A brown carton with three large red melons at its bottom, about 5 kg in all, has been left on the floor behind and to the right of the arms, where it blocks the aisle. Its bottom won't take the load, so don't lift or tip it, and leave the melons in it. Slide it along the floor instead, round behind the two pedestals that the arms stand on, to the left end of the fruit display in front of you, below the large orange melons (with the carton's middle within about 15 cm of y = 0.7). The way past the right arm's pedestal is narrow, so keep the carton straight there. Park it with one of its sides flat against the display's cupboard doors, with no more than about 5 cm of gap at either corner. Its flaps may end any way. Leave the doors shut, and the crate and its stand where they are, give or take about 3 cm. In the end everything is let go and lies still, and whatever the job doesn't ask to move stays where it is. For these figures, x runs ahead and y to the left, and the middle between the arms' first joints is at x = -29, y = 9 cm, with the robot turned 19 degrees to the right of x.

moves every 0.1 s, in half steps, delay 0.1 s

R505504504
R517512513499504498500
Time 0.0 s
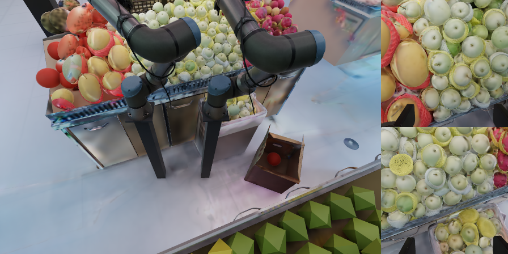C553 R552611533499589547600501501087 L405608530499588547600500502088

R538526528495508496500
R561544542492512493500
R587562552489516495500
R613578556489518495500
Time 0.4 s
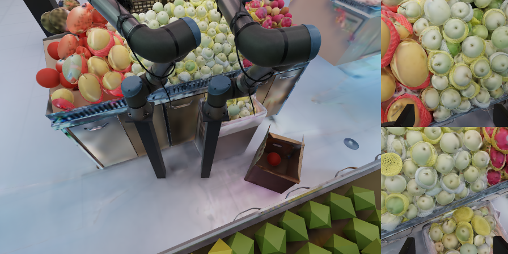C553 R559616538504590543600498496087 L405608530499588547600500502088

R642598549485522494500
R670616539483524493500
R694634521480526496500
R716652494480526498500
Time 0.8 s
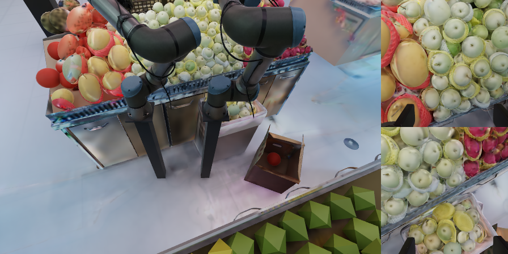C553 R585634547512593534598493482087 L405608530499588547600500502088

R730668462479528502500
R734680426480528503500
R650620441487520502500
R645624417488518505500
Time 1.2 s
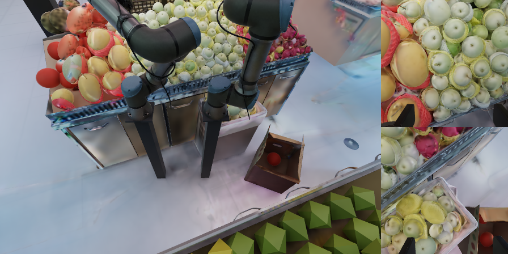C553 R625663539516597519594491467087 L405608530499588547600500502088

R654642386488522507500
R639628394490518507500
R619628378490518507500
R612638351489518509500
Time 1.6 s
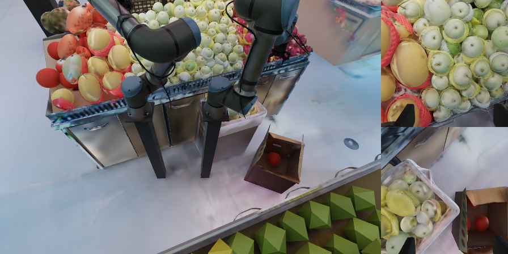C553 R649685522514598511590492457087 L405608530499588547600500502088

R600624364491518508500
R576620360493516508500
R564626344495518511500
R573668284492524514500
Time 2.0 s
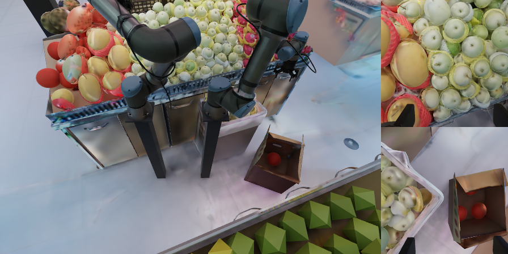C553 R666707498510599505585494448087 L405608530499588547600500502088

R543648302494520513500
R521626327497518512500
R506602358497514510500
R499576396498512508500
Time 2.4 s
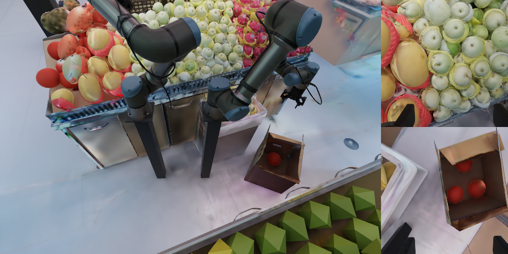C553 R673733463502600500578498438087 L405608530499588547600500502088

R497548437499506504500
R498522470
R500506492
hold
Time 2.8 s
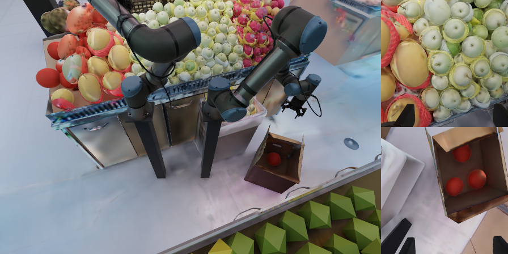C553 R673741452500600500576500435087 L405608530499588547600500502088

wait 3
R504506499
R517522499500498500500
R537548496499494502500
R557578491499492502500
